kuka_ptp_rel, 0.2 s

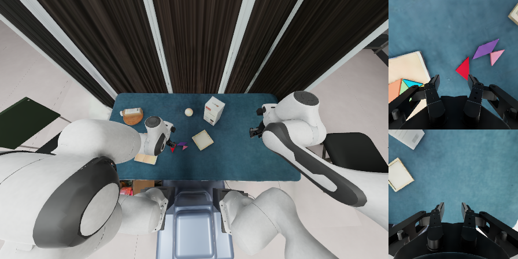R joints -144 41 131 -153 -34 119 -35, 358 -336 244, 0 0 -100, 6 -100 0, 36. L joints -5 0 -4 -164 -2 163 -31, 345 190 59, -2 -1 -100, -37 -93 2, 57. Camera 104 2 879, 40 1 -92, 3 -100 0

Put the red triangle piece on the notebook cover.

R: GRIP(36.5)
L: PTP_REL {A1 -0.41, A2 0.49, A3 -0.30, A4 0.15, A5 0.37, A6 0.28, A7 -1.41}
L: GRIP(57.2)
